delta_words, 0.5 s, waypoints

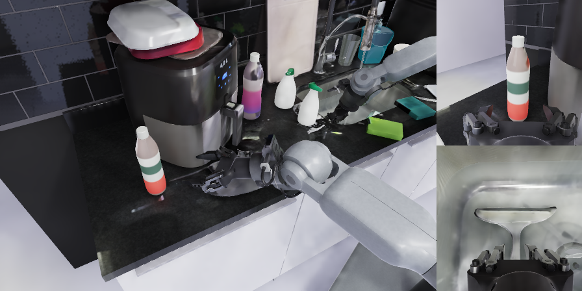R 465 820 980, -15 94 29, 89 0 45, 36. L -76 534 485, -88 35 31, 33 0 94, 87. Camera 842, -1 68 73, 100 2 0

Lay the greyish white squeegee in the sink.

R right 1 down 14 near 1 tipaway 0 close 36 L tipaway 0 open 1
